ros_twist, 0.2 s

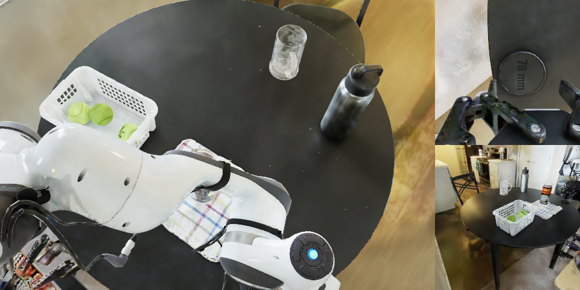R 493 -417 49, -1 0 -100, 63 78 0, 87. Camera 332 -373 950, 34 29 -89, 64 -76 0

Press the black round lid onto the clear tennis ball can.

twist: {linear: {x: -0.004, y: 0.000, z: -0.053}, angular: {x: 0.00, y: 0.00, z: 0.00}}
gripper: {position: 0.088}
